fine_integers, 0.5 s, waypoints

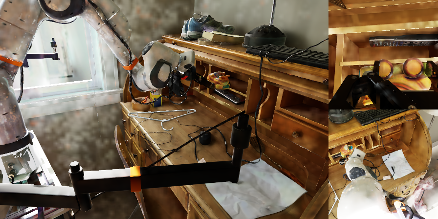R 771 -222 437, 81 -25 -54, 31 95 3, 71. Camera 11 -854 751, 57 71 -41, 78 -62 0
77128,-22221,43671,3552,21125,-1524,7142

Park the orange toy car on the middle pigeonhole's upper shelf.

82749,-23686,43187,3519,21002,-1436,3086
